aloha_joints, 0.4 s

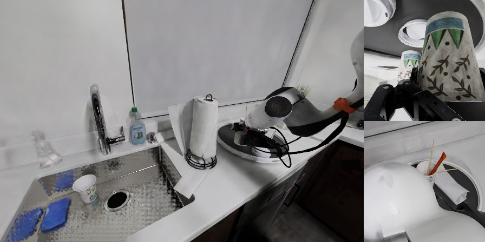R joints -20 7 25 -136 -101 149 128, 590 -9 136, 62 -43 -66, 57 82 0, 77. Camera 143 555 473, 83 -36 -42, -38 -92 5
[-0.355, 0.116, 0.432, -2.382, -1.768, 2.601, 2.241, 0.88]

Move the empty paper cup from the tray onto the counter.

[-0.201, -0.154, 0.568, -2.669, -1.582, 2.538, 2.335, 0.89]
